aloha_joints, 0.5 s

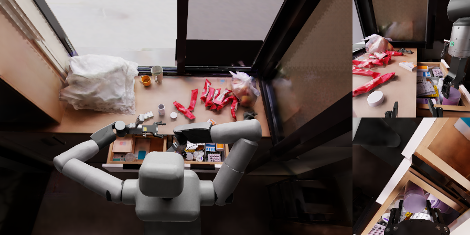R joints 131 23 -126 -125 58 38 46, 250 -55 181, -1 -1 -100, 83 56 -1, 51. L joints -85 67 111 -106 -71 -13 -40, 382 49 234, 11 -96 -25, -99 -11 0, 70. Camera -86 -36 1298, 46 1 -89, 2 -100 0
[-1.485, 1.164, 1.936, -1.848, -1.232, -0.231, -0.698, 0.99, 2.292, 0.395, -2.203, -2.184, 1.008, 0.658, 0.807, 0.72]

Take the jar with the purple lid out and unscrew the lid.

[-1.477, 1.130, 1.945, -1.852, -1.210, -0.247, -0.758, 1.00, 2.375, 0.424, -2.164, -2.173, 1.038, 0.660, 0.892, 0.15]
